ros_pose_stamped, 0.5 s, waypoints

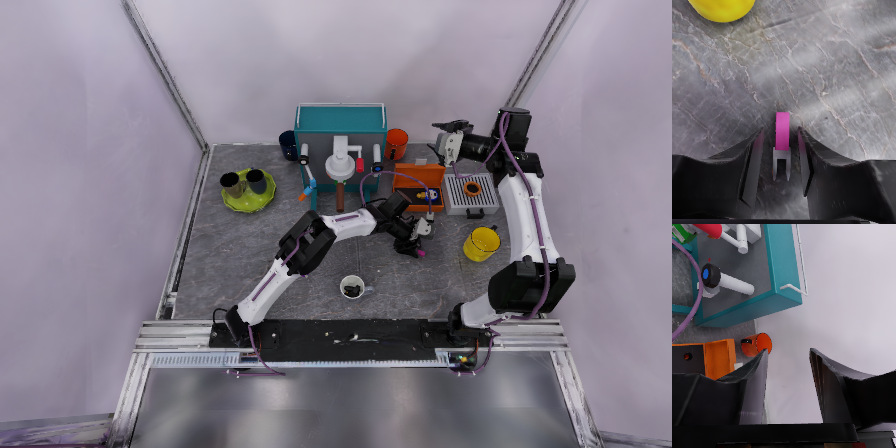R 422 -214 362, 54 80 -25, 54 -11 83, 45. L 264 -227 19, -32 -81 -50, -93 36 0, 34. Camera -171 29 951, 50 1 -87, 0 -100 -1
right_pose: {position: {x: 0.4222, y: -0.2139, z: 0.3624}, orientation: {x: 0.424, y: 0.668, z: 0.612, w: 0.018}}
right_gripper: {position: 0.0453}
left_pose: {position: {x: 0.2641, y: -0.2270, z: 0.0188}, orientation: {x: 0.490, y: -0.715, z: 0.280, w: 0.413}}
left_gripper: {position: 0.0343}

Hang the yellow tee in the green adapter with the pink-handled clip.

right_pose: {position: {x: 0.4221, y: -0.2137, z: 0.3624}, orientation: {x: 0.423, y: 0.668, z: 0.612, w: 0.017}}
right_gripper: {position: 0.0455}
left_pose: {position: {x: 0.2641, y: -0.2271, z: 0.0187}, orientation: {x: 0.490, y: -0.715, z: 0.280, w: 0.413}}
left_gripper: {position: 0.0000}
